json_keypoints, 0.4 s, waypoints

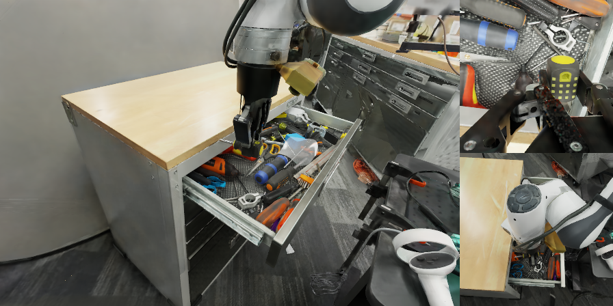R 484 287 10, -3 1 -100, -22 98 2, 29. Camera 287 624 260, 49 -66 -57, -78 -63 7
{"arm": {"points": [487.1, 285.7, 130.3, 489.0, 263.2, 9.9, 478.5, 310.7, 10.7]}}

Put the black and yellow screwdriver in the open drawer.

{"arm": {"points": [489.8, 283.4, 59.3, 491.9, 273.5, -60.7, 487.3, 293.2, -60.7]}}
